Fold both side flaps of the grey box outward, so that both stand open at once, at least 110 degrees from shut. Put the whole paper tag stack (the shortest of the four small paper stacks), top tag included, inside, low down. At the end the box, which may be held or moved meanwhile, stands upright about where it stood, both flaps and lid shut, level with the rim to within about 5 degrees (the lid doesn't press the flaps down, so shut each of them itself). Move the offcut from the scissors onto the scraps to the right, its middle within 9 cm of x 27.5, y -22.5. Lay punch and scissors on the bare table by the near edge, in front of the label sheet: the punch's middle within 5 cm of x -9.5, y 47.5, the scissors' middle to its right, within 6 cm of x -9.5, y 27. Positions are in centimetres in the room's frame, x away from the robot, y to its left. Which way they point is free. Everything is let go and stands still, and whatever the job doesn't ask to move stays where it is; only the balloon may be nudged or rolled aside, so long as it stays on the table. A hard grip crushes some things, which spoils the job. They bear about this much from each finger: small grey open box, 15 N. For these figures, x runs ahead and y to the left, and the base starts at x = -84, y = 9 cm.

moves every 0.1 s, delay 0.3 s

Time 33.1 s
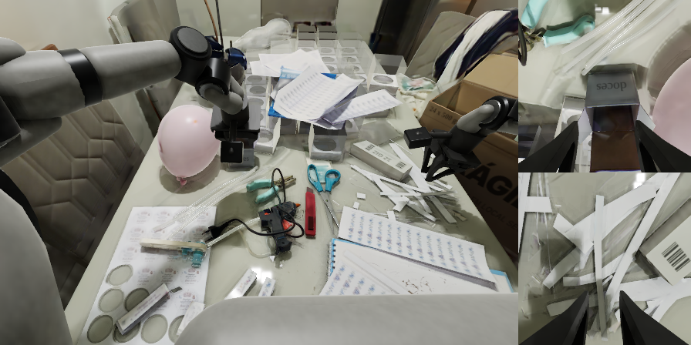C546 R599617354483598502507500600025e617531270 L487604364502596528400500506046e433530290

L492501471498503501500
L491503466497503501500
L491502467497503500500
L491501467497503500500
L491501467497503500500
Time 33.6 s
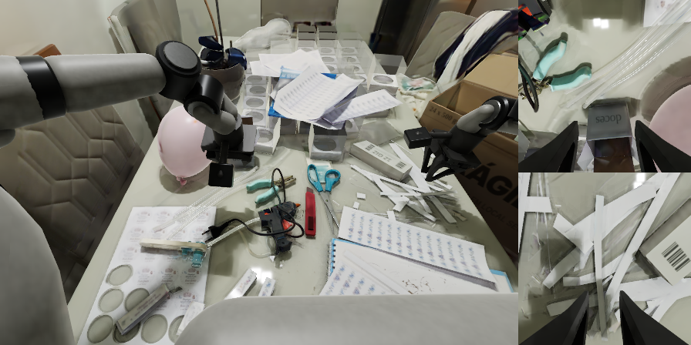C546 R599617354483598502507500600025e617531270 L484606349501597523401499511046e427526282

L491502466497503500500
L490502466498503500500
L489503466498503501500
L489502467498503501500
L490502466497503501500
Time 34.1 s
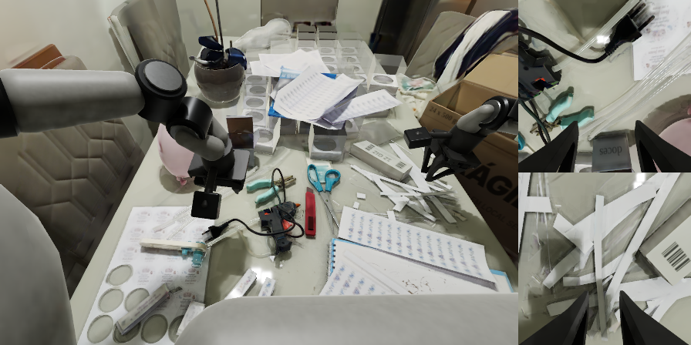C546 R599617354483598502507500600025e617531270 L481608332502599517401500516046e422523273

L490502466497503501500
L490503465497504501500
L490503464497504500500
L490502464497503500500
L490502465497503501500
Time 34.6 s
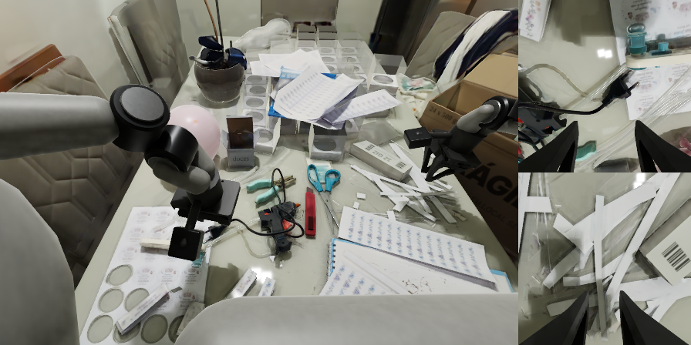C546 R599617354483598502507500600025e617531270 L477610315501599511402499521046e418519263

L490503465497504501500
L491503465497504501500
L491504465497504501500
L492503469497504500500e504489481
L493503474497503500500e505490484
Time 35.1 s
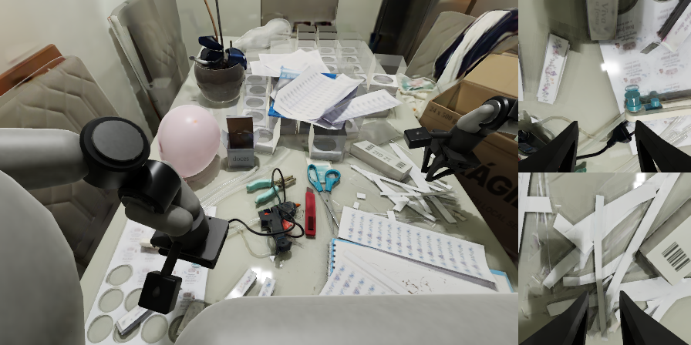C546 R599617354483598502507500600025e617531270 L473613296500600505404499527046e417516252

L493504488
L496507495501502501500
L498509491
L500508492
L501506494
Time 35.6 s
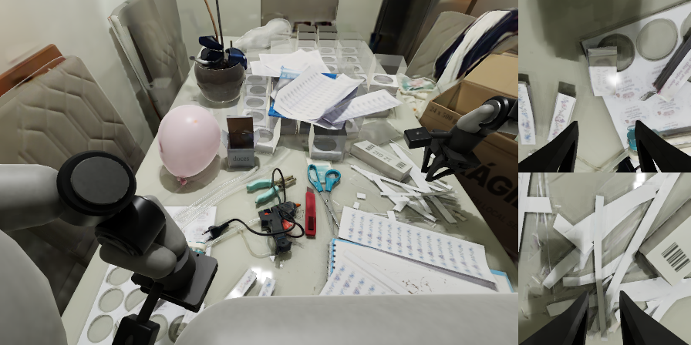C546 R599617354483598502507500600025e617531270 L470616285499600501405499531046e417513246

L500504495e504495500
L500504495e505494500
L499502503
L501501504
L499503499
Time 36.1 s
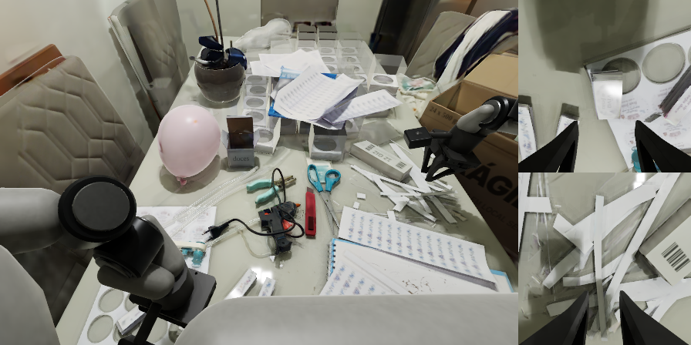C546 R599617354483598502507500600025e617531270 L469620279499600499405500531046e418513245

L500502498
hold
hold
hold
hold
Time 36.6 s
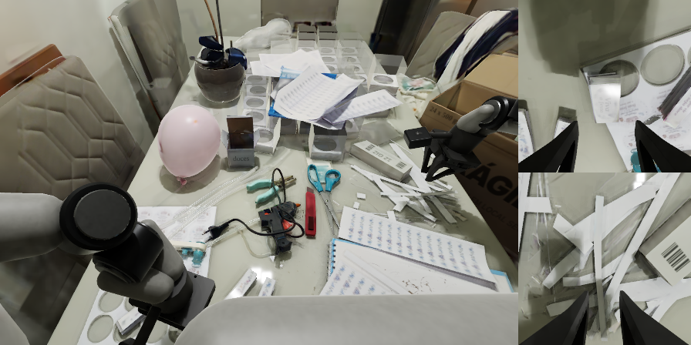C546 R599617354483598502507500600025e617531270 L469621280499600501405499532046e418513246

L502511504499499499500
L502522508499497499500
L502526506
L504522502499499500500
L503519501
L501518501
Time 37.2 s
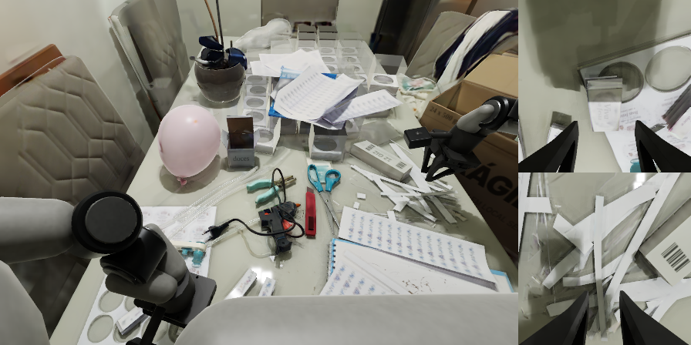C546 R599617354483598502507500600025e617531270 L470629282500600499404500528046e418516251

L499511501
L499504501
L500500502501500500495
L500500502501500500495
L499500502501500500491
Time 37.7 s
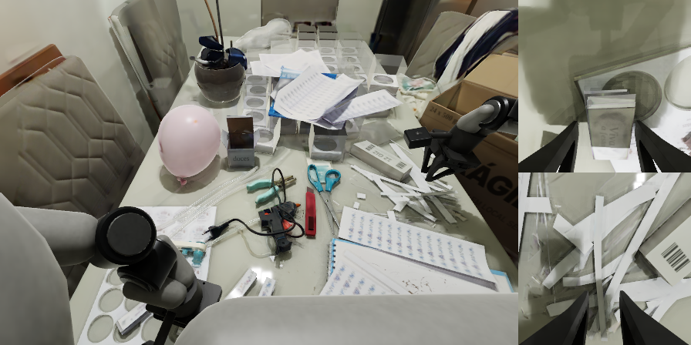C546 R599617354483598502507500600025e617531270 L470634282500600499404500528045e418520257

L499500501500500500491
L500500500500500500491
L500500500500500500491
L500500500500500500491
L500500500500500500491
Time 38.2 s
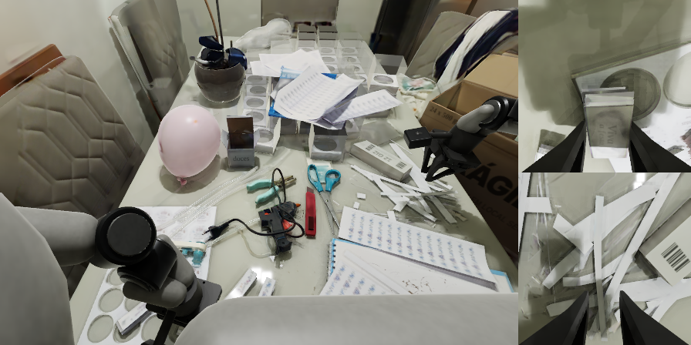C546 R599617354483598502507500600025e617531270 L470634283500600500404500528030e418520257

L500500500500500500495
L500500500500500500495
L500484500500500500495
L500468500500500500505
L501455506e505474475
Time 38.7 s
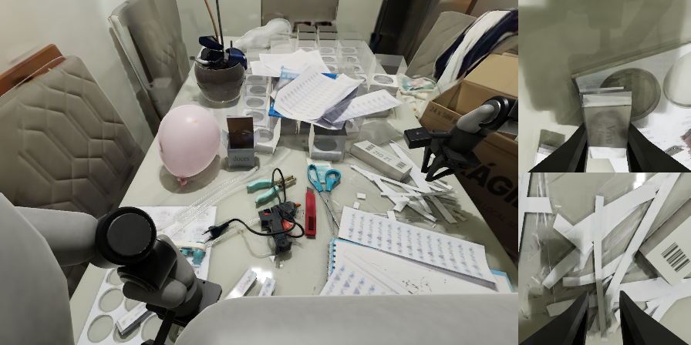C546 R599617354483598502507500600025e617531270 L470634283500600500404500528028e418518255

L500453514e507475478
L502464528504499501500
L505479534505498500500
L505490529504497501500
L506493528504497501500
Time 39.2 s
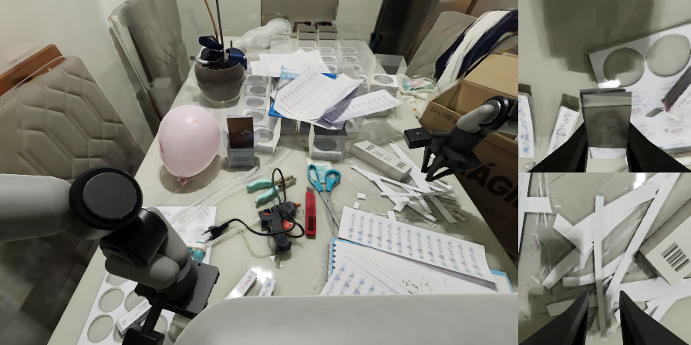C546 R599617354483598502507500600025e617531270 L472616286501600499404501527028e420511250

L508494534504498500500
L508494539504497500500
L506498522
L506498520502499500500
L507497529503498500500
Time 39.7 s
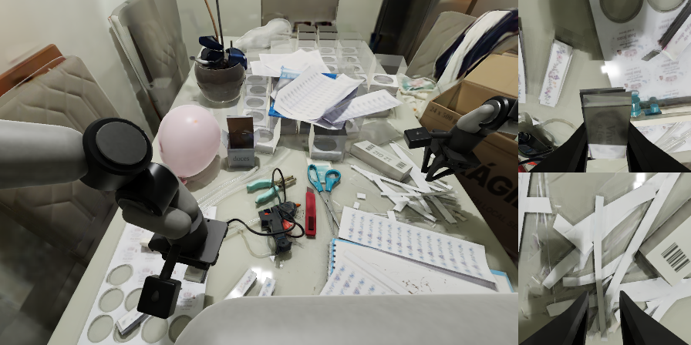C546 R599617354483598502507500600025e617531270 L474612303501600506402500522028e421510256

L509495539504497500500
L507497523502498500500
L506498521502498500500
L507497528503497499500
L509495538504497500500
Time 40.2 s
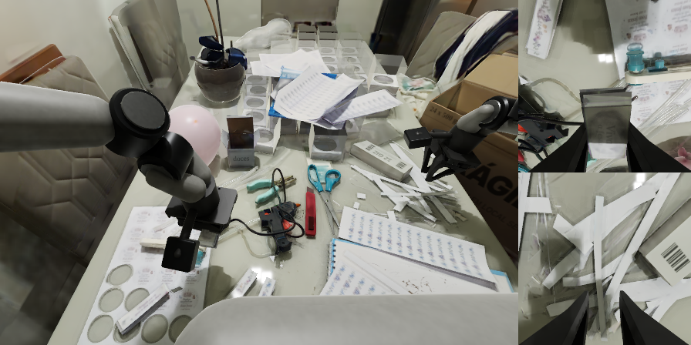C546 R599617354483598502507500600025e617531270 L478609316501599511402499519028e424512264

L507497522
L507498521502499500500
L508497528503497499500
L509495538504496499500
L508497522
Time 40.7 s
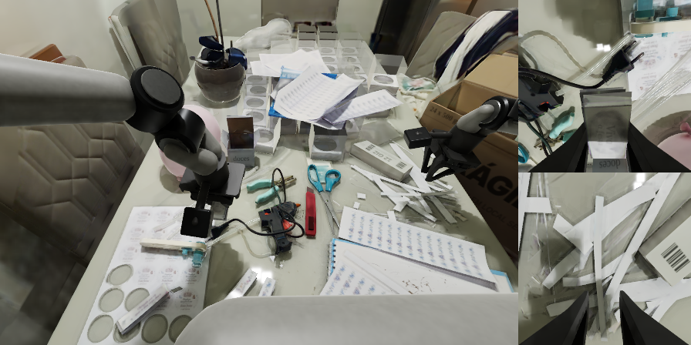C546 R599617354483598502507500600025e617531270 L480608328502599515401499515028e426513272

L507499521502499500500
L508497528503498500500
L508495535503497500500
L509495534503497500500
L507498535503497500500
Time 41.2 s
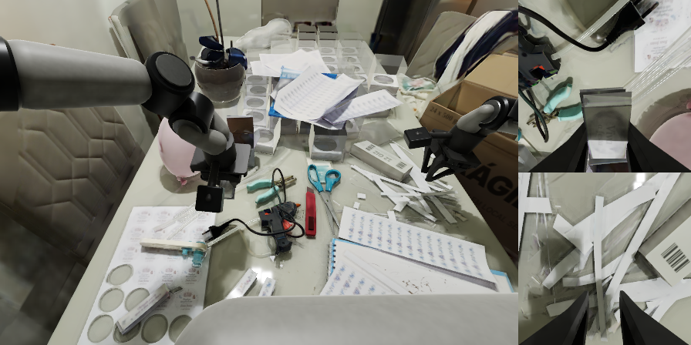C546 R599617354483598502507500600025e617531270 L483605345502598522400500510028e431516280

L507499534503498500500
L505498535503498500500
L504498535503498500500
L503499533503498500500
L504501522
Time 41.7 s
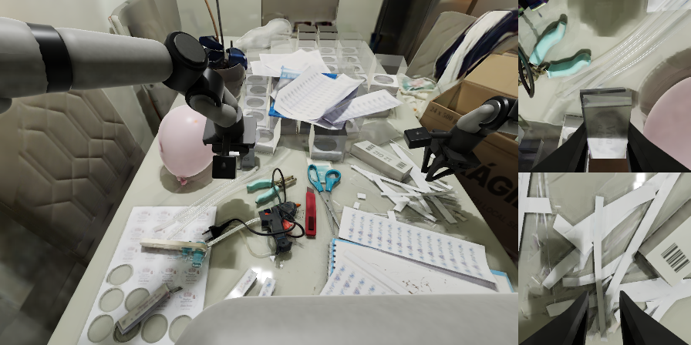C546 R599617354483598502507500600025e617531270 L485603363501596528400500504028e436520288

L504501517501499500500
L503500517
L502500517501499500500
L502500513
L503501510501500500500
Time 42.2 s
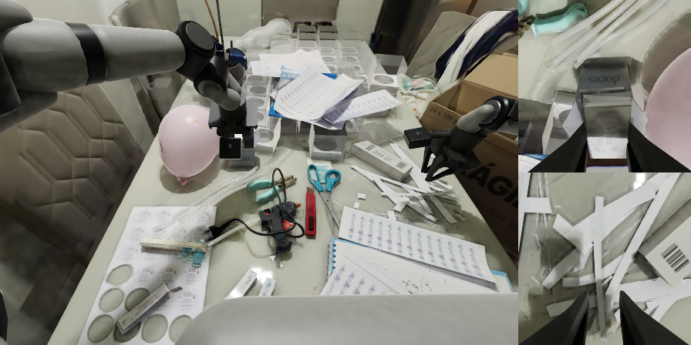C546 R599617354483598502507500600025e617531270 L486602374500595531400499501028e441523293

L502500509
L502501507
L502501506501500499500
L502501505
L501500506
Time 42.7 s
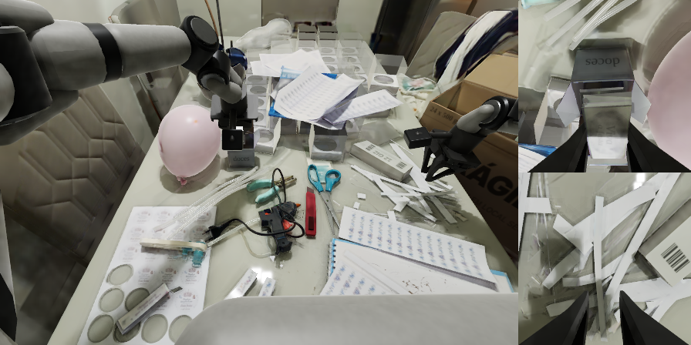C546 R599617354483598502507500600025e617531270 L486602380499594533400499500028e445525296

L501499507
L502500503
L502502500
L502501500
hold
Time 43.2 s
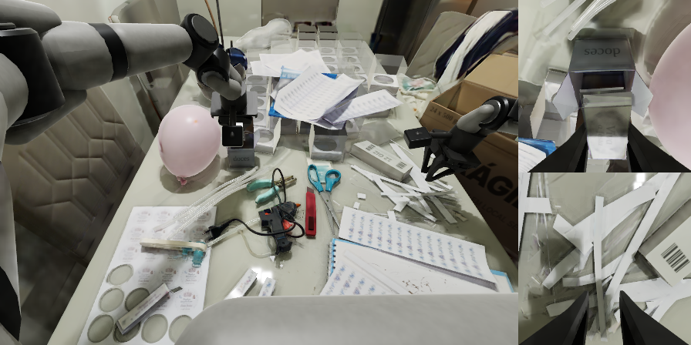C546 R599617354483598502507500600025e617531270 L486602382499594534400500499028e446526297

hold
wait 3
L501508513502499500507
L502515527505499500500
L503515521503499500500
L506521511501500500500
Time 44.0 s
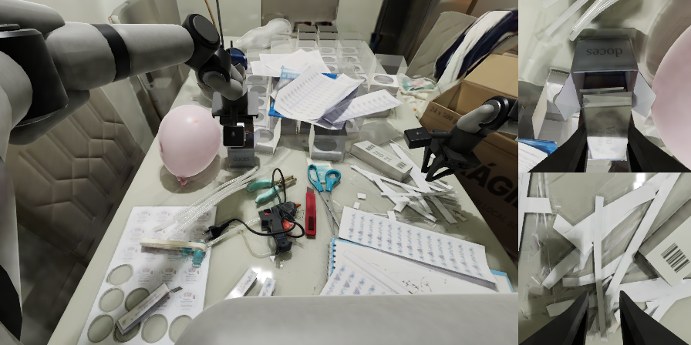C546 R599617354483598502507500600025e617531270 L485603386499593536400499499029e448528299

L504523511502500499500
L502527507
L500528503499500500500
L501523502498500500500
L504520501497500499500
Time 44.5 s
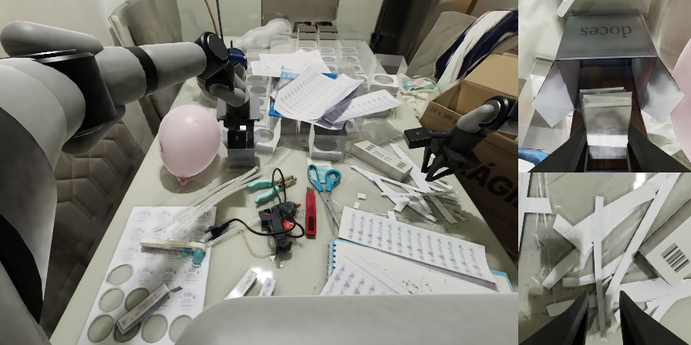C546 R599617354483598502507500600025e617531270 L486613392499592538400499499029e453534303

L504520499496500499500
L502521499495500500500
L503520498494501500500
L505519498494501500500
L506512498497501499500
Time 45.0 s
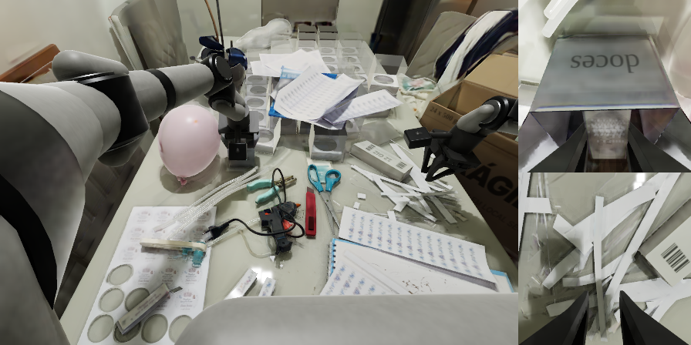C546 R599617354483598502507500600025e617531270 L485624393498595533400499498029e460540306

L507506498
L504500500500500500514
L500500500500500500508
hold
hold
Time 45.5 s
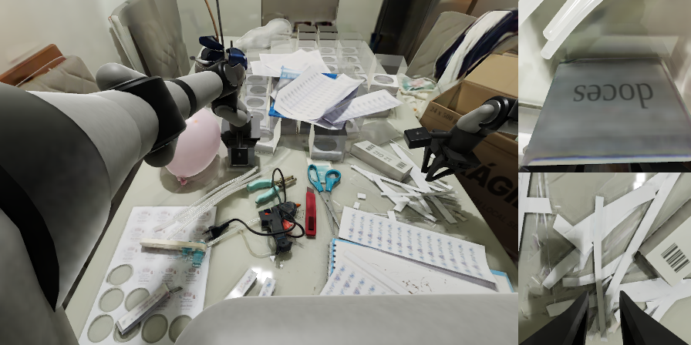C546 R599617354483598502507500600025e617531270 L487627393500596529400500499032e467543308

hold
hold
L500489500503500500495
L500478500506500500495
L495463502507499501500
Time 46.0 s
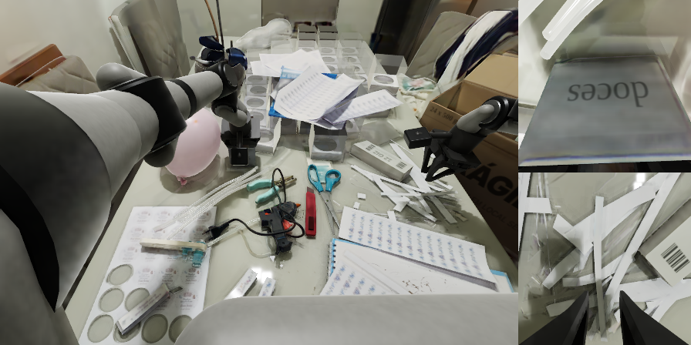C546 R599617354483598502507500600025e617531270 L487627393500596529400500499037e465542307

L489456503506498501500
L503456500505499507500
L519460496503499513500
L521476497501500509500
L515488501501502502500
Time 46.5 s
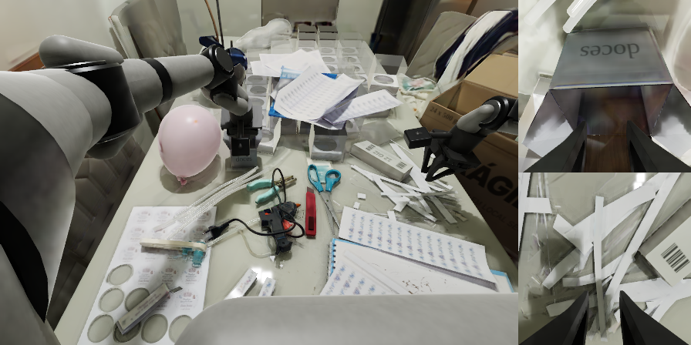C546 R599617354483598502507500600025e617531270 L487612392497593536400497498032e457535304

hold
L494502500
L495502499
L497502500
L498502499
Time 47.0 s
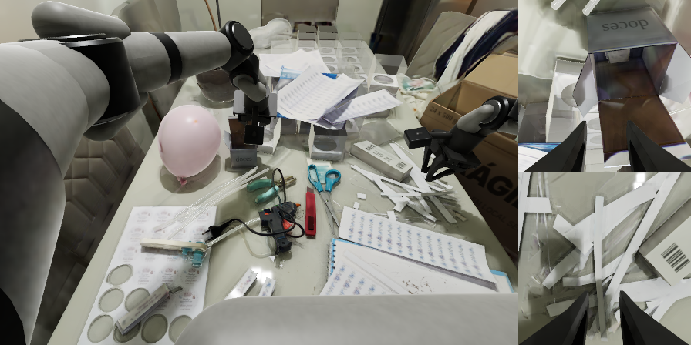C546 R599617354483598502507500600025e617531270 L494606391491592537400490500032e459530304

hold
hold
hold
hold
hold
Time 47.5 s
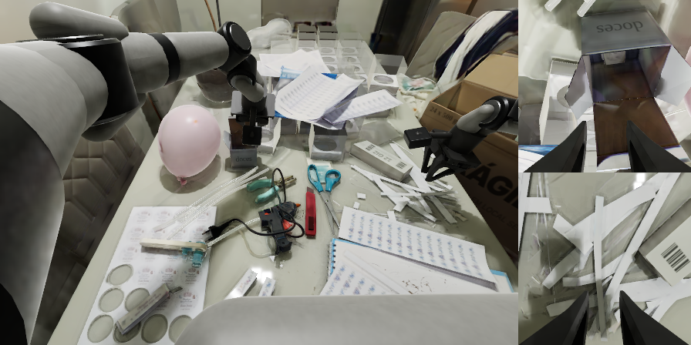C546 R599617354483598502507500600025e617531270 L493606391490592537401490499032e462530304

L508502501500499509500
L517504502500498517500
L529505501500499520500
L534504500500500519500
L520510500500500513500
L508517500500500506500
L496522502
L490523504
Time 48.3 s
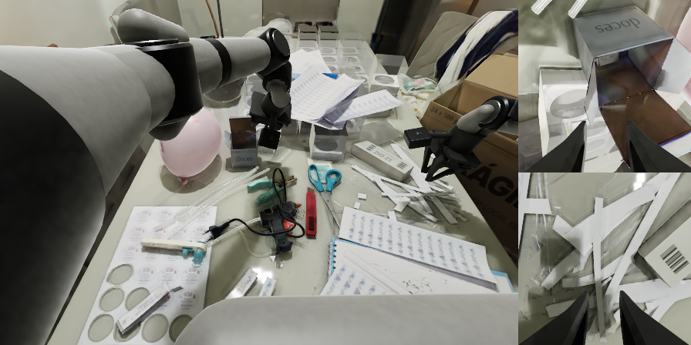C546 R599617354483598502507500600025e617531269 L501609392462585536408461496032e475533307

L494514501499499497495
L500504499499500494495
L501497500500500493494
L496494502501500493494
L493496503502499489494
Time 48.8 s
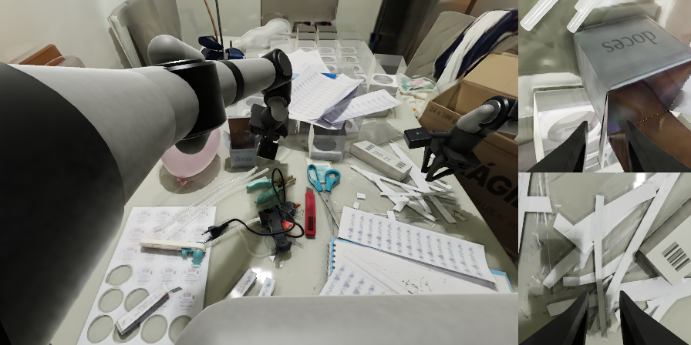C546 R599617354483598502507500600025e617531270 L498617392464586535407463496027e477537308

L495497502502499484494
L495498502501499482494
L493498502501498483494
L495499502501498482494
L497500501501499481495
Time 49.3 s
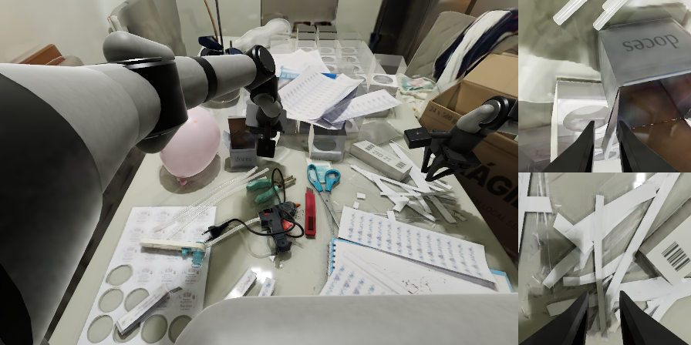C546 R599617354483598502507500600025e617531270 L498616392484592536401485496016e467536306

L496501501501499481500
L496501501501499482500
L497500501501499482500
L498500501501499481500
L497501501501499481500
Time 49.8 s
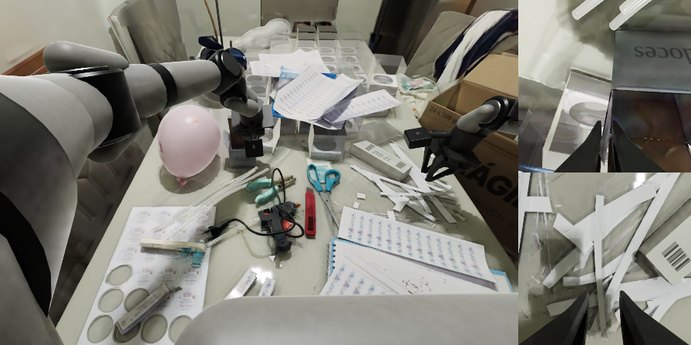C546 R599617354483598502507500600025e617531270 L496616392513592538401516496008e455538304

L496502501500499482500
L497502501500499483500
L497502501500499482500
L489491498500499491510
L480479495500499501510
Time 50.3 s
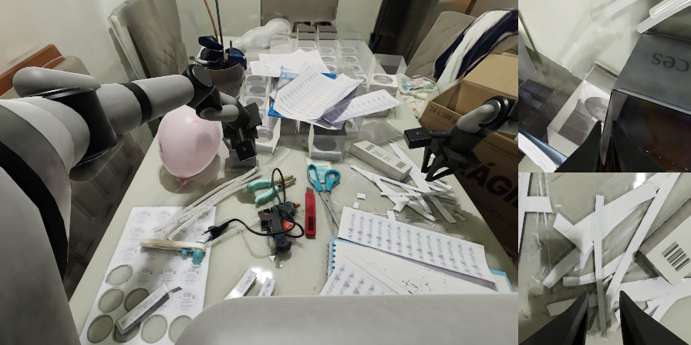C546 R599617354483598502507500600025e617531270 L497616392543582539412548496008e448542301

L481475498500500511524
L486480502500500517519
L491490500499500519529
L495493498498501519519
L497493499498502518529
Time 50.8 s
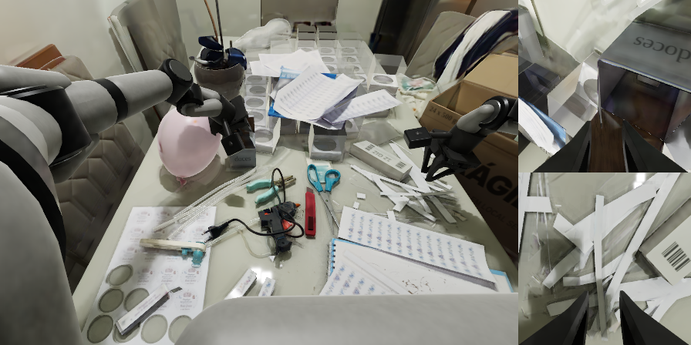C546 R599617354483598502507500600025e617531270 L487609391535585539409541493039e445538299

L499492501499502516520
L497494501500501513511
L496496500499500512519
L495496499499500513519
L497495500499500513511
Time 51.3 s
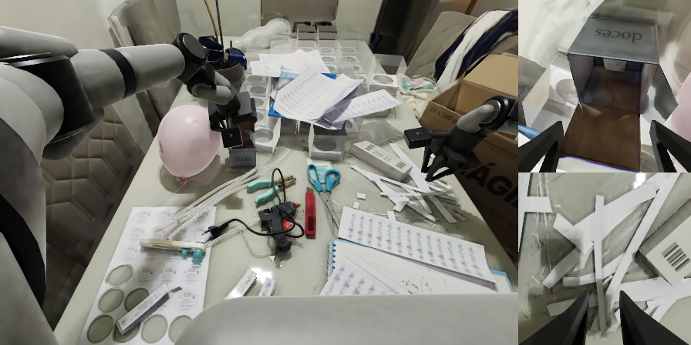C546 R599617354483598502507500600025e617531270 L485607391514592536402517495071e449532301

L500495500499501509500
L501496501500501504500
L501498501
hold
hold
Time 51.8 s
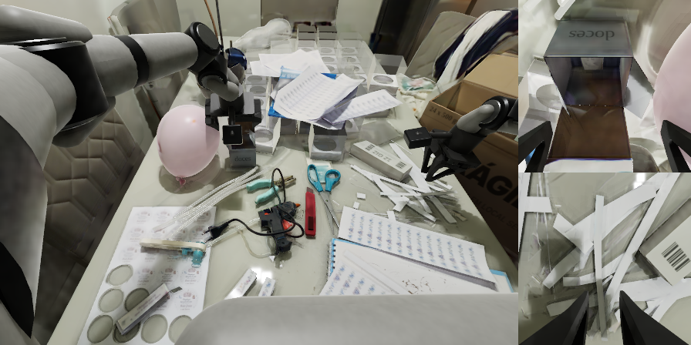C546 R599617354483598502507500600025e617531270 L483606390499594534400501495089e452530302

hold
R491501500500493499500 L499503503500500507500
R482502501501485498500 L499507506500501513500
R475503501502480498500 L503511504500502512500
R472504501502480498500 L506513502500503509500
R474503500501481498505 L500516501499501506500
